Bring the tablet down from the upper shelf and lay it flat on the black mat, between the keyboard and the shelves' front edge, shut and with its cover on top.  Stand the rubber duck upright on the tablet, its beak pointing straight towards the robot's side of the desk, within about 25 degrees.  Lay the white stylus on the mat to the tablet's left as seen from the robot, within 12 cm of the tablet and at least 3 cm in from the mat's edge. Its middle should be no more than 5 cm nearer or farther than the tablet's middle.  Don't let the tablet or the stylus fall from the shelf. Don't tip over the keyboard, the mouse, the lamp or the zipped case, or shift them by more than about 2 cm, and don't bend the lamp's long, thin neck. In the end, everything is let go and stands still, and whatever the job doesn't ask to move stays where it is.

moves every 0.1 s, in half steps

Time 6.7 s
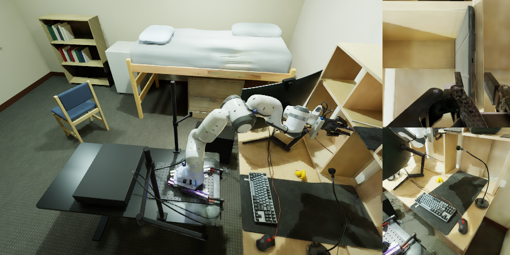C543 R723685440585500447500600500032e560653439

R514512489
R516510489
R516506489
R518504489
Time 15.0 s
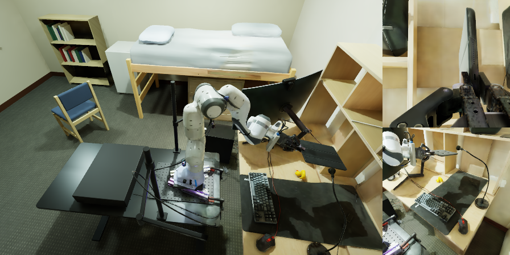C543 R665716433581515444485599505015e522635443

R536506520494490491490
R535518514495490493490
R537500516494490491490
R538504510494492491490
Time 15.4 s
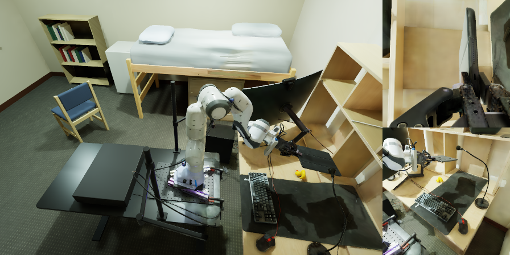C543 R664727432581518444481598504015e527636442

R539508503496490490490
R538518497497490492490
R539502503496490490490
R540506497496490490490
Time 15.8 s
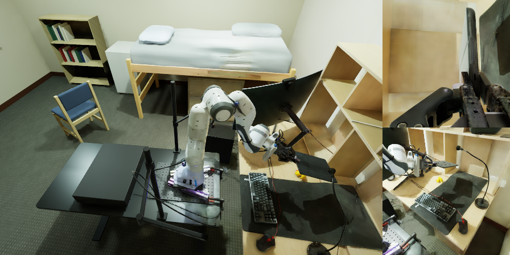C543 R664738428580522444477597505015e533638441

R542508495496490490490
R541518489496490490490
R542502495496490490490
R541506491496490490490
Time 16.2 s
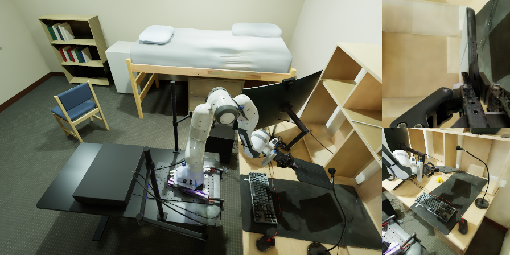C543 R663747423579524444474596505015e538640439

R542508485496490490490
R543514476496490490490
R542500487496490489490
R544504482496490490490
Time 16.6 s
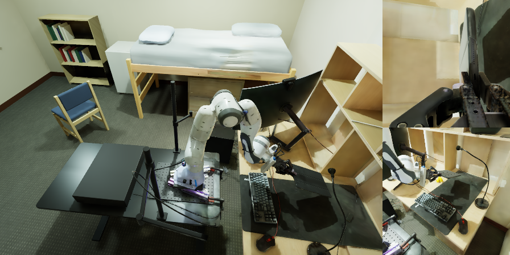C543 R661756416578526444471596505015e544642436

R543508478496490490490
R544514472498490490490
R548500482498490488490
R549506477498490490490
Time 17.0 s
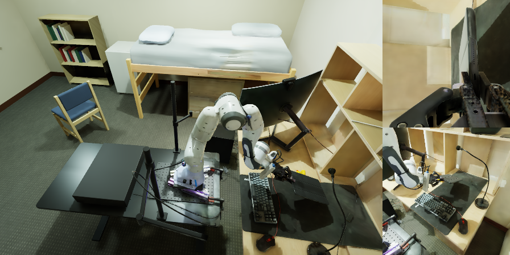C543 R660765410578529444469595505015e548645434

R550510475498490490490
R553518468498490490490
R555506478498490490490
R557512476498490490490
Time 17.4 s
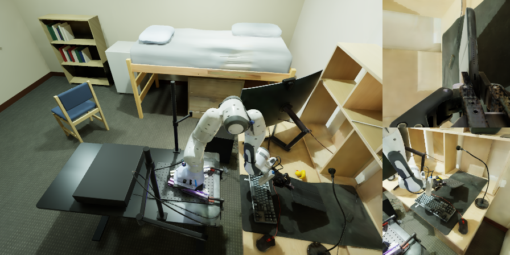C543 R658773403577531444466594506015e553648430

R556518474498490490490
R556520470498490490490
R557506480498490488490
R559508490498490488490
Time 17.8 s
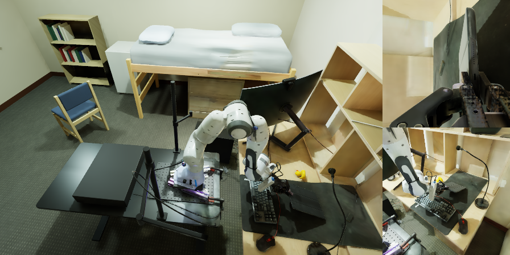C543 R657781397576533444464593506015e558652427

R561504500498490488490
R562502505498488486490
R561496510498488486490e529524505
R559496510498490488490e528524507
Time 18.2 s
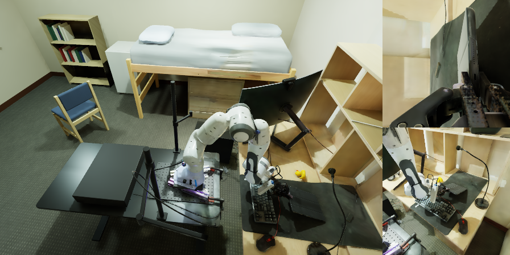C543 R658786395577532444465594506014e561655426

R557496514498490490490
R556500521498490490490
R554504521498490490490
R552506521499488492490
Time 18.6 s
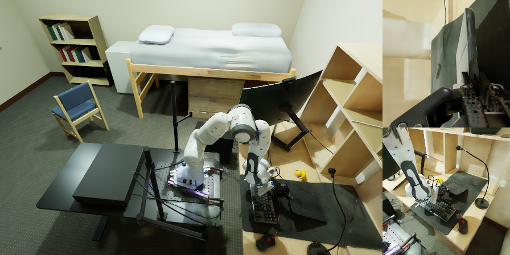C543 R658787394577530444467594506014e563657426

R552510521499488492490
R551508524499488494490
R551504524499488494490
R551500526499488494490
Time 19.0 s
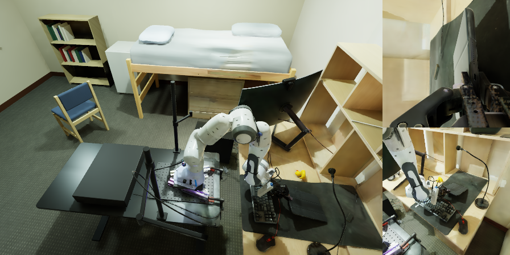C543 R658789394577530444467594506014e564658426

R553496525499488494490
R553494525499488494490
R551492526499488494490
R551492526499488494490
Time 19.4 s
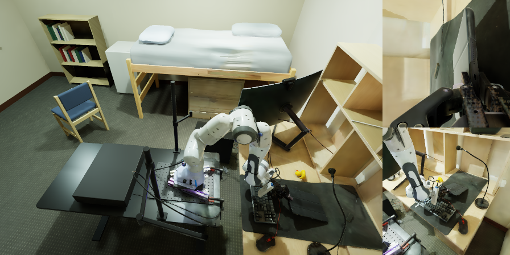C543 R660789395578529445468595505014e565659426

R545492523499490496490
R533492517499492496490
R517494507
R506496501
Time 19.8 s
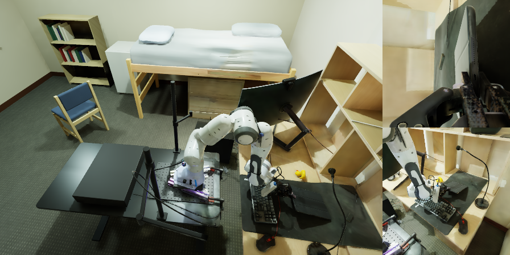C543 R665789397581527448470595503014e567660427

R497498496
R495498497
R495498497
R495498497
R493504497507502507514
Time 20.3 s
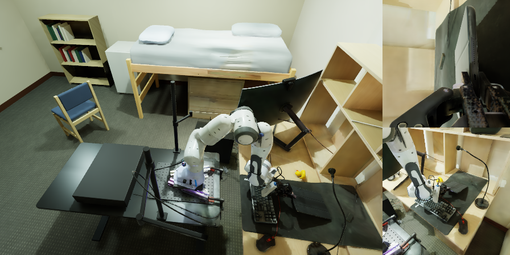C543 R665789397581527448470595503014e567660427

R493510497513504514500
R493516497518504521516
R495514493520506523508
R492512491521506525512
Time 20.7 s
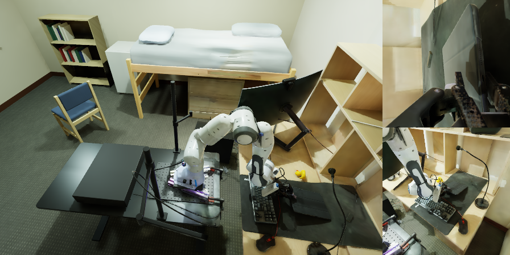C543 R665792398578539451461591512031e566660426

R492512489519508525511
R492514491519506527509
R491518493517506527500
R491520493517506527500
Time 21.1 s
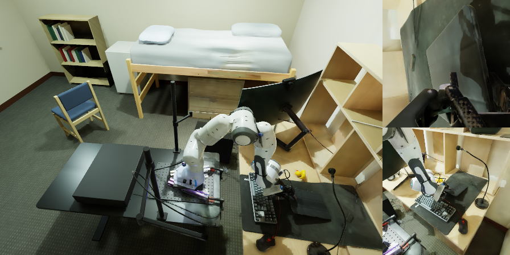C543 R665795397571553455452584523042e564659423

R491522495517504529500
R491524495519504529500
R493528497519504529500
R497532496519504527500
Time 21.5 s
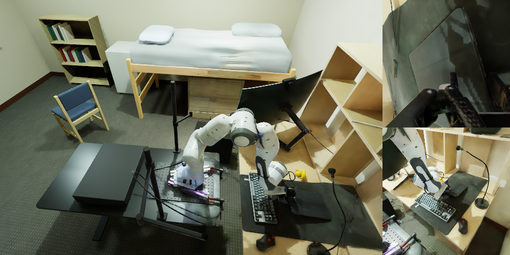C543 R663797396562567459442575533042e564659421

R500536498519502527500
R502540500521502527500
R502540500521500529500
R496534503519500525500
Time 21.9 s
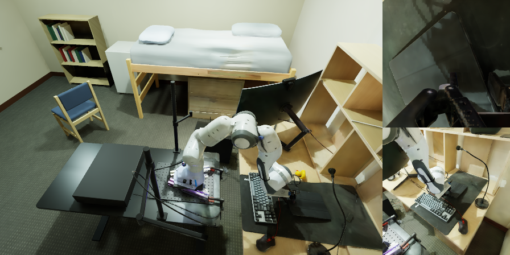C543 R662800396552578466434562542042e566661420

R491526506516498520500
R495518509510498512500
R494510513505498507500
R494506513
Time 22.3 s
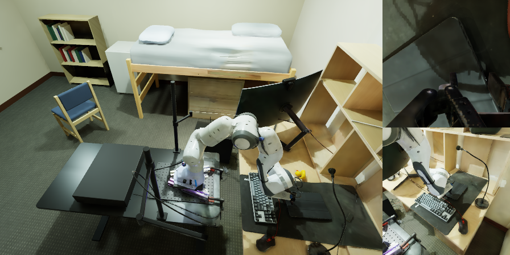C543 R660802395547583470431556545042e567663419

R490502512
R482502513
R474502513
R472502513
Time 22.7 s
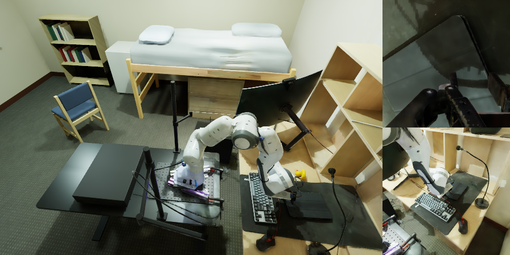C543 R660801396548583470431556545042e567663419

R472504513
R474504513
R476506512
R478506512
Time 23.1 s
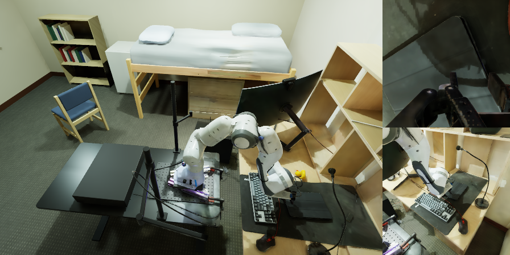C543 R659801396548583470430556545042e566662419

R478508512
R481506509
R487502508
R494500503
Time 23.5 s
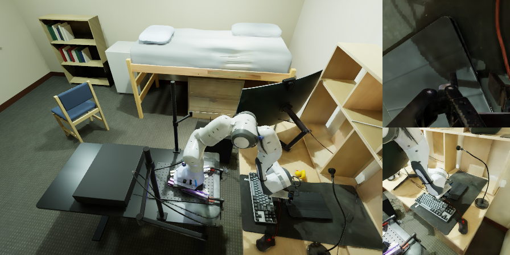C543 R657802397546584471429555545042e566661420

hold
R501498496
R503500493
R503502495
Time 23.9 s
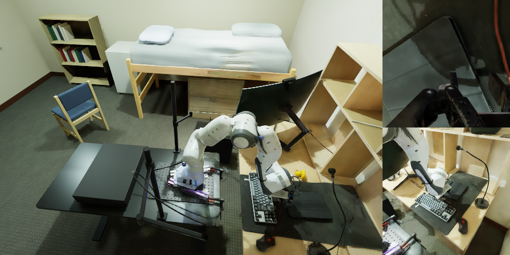C543 R657802397546584471430555545042e565661419

R504502497
hold
hold
hold
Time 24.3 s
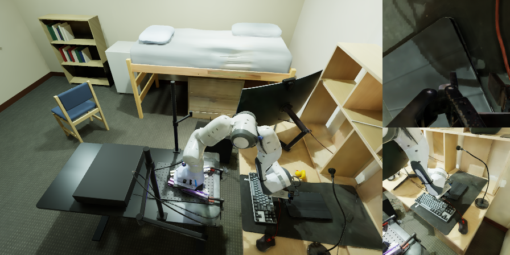C543 R657801397547583470430555545042e565661419

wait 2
R511484516506506497500
R522466533511512492500
R536440557518522487500
R546420575524530484500
R545420584527534481540
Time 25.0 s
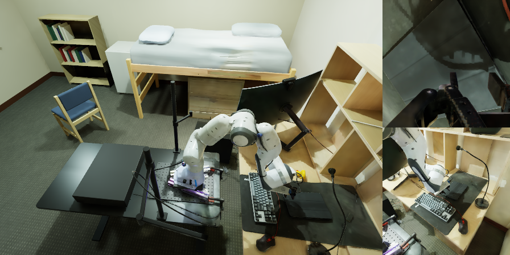C543 R663795404549583472439555556043e564659421

R539428587529534481540
R523452561522526486540
R519472553524530486534
R523486551526534485525
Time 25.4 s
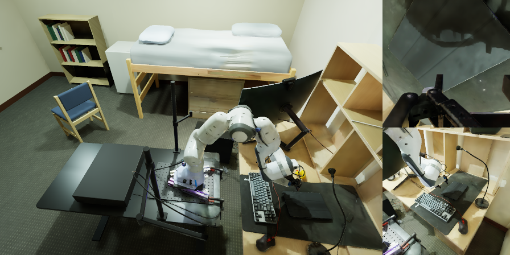C543 R668787414553581475451553569077e561656425

R531496560529540483515
R540500566531542480506
R549502569531542478500
R555506570530540476500
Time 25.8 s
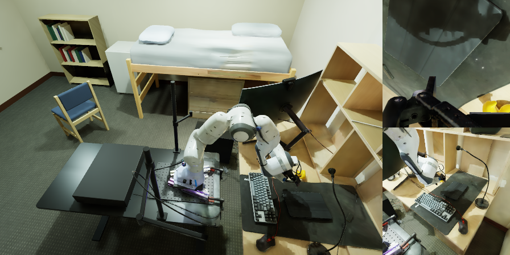C543 R672785423555580476470546583088e562656426

R559512569530540476500
R559516569532540476500
R561518569533538478500
R561518569533538478500
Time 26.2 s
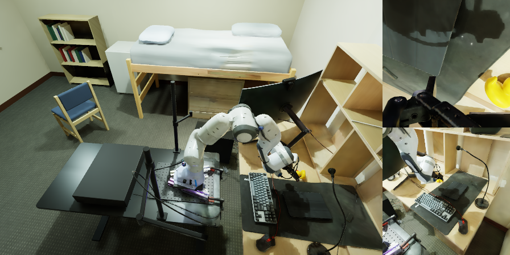C543 R679785433559577476491536593088e565658428

R561518569532538476500
R561518569532538476500
R559520571532538476500
R556520567531536478500
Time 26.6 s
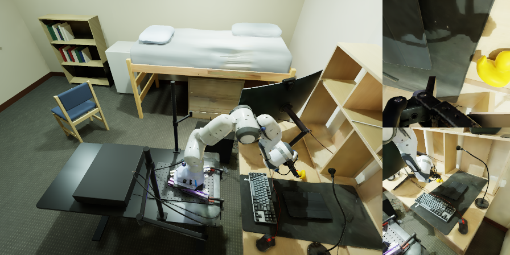C543 R685786443563573476512522597088e568662430

R546520553524528484500
R540518544522524486500
R537518536520522486500
R534516533518520489500
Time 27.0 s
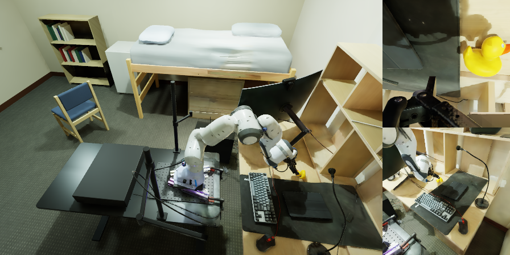C543 R690786449566571475524512596088e571664432

R530516531516516489500
R525518528513514492500
R523518526511512492500
R523518524511512494500
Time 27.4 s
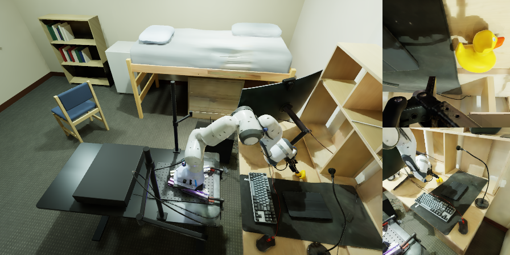C543 R692786452567570474530506595088e572666433

R523516524511512494500
R523516524513512494500
R518516521511510494500
R513518516508508497500
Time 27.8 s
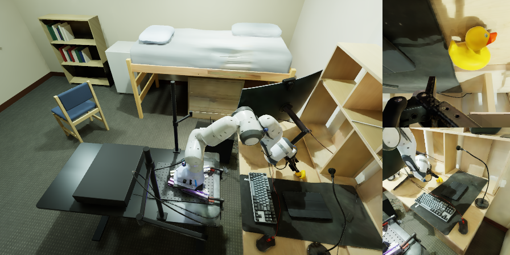C543 R694786454568569474534502594088e573667433

R510518512506506497500
R510516510506504499500
R510516508506504499500
R510516508
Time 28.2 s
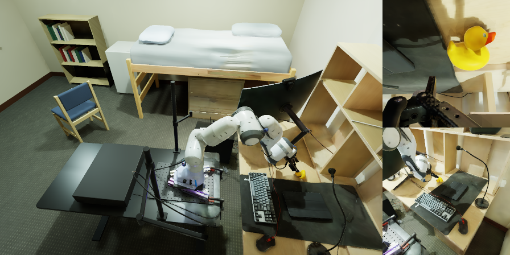C543 R694787454568569474535501594088e573668434

R508516509
R505512507
R503506504
hold
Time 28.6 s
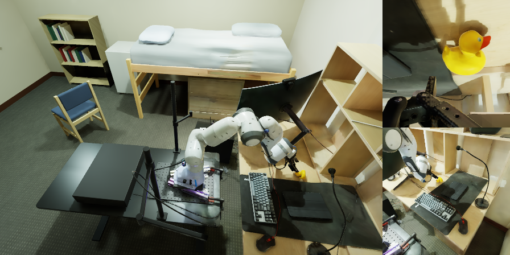C543 R695789456568569474536499593088e575670434

R499498496
R499496496
R497498496
R496498499
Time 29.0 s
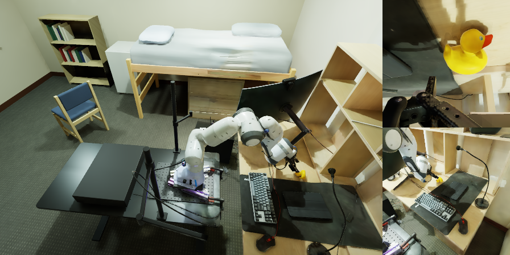C543 R696789455568569474536500593088e575670434

R496498501
R496498503
R496498503
R496498501
R496498499
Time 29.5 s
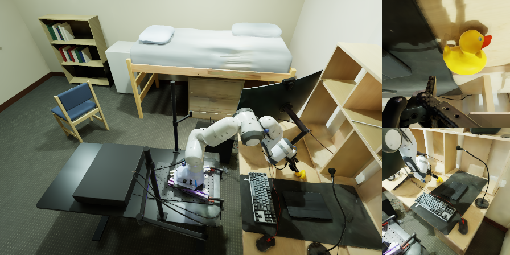C543 R696789455568569474536499593088e575670434

R498498498
R498496498
R498496498
R498496498
R498498498
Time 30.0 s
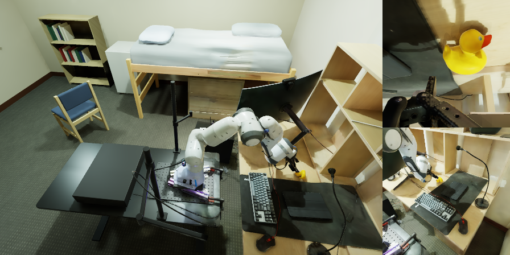C543 R696789455568569474536499593088e575670434

hold
R496500499
R496500499
R507522495498496500500
R519542491498492498500
R534560488498490498500
R549574487498490498500
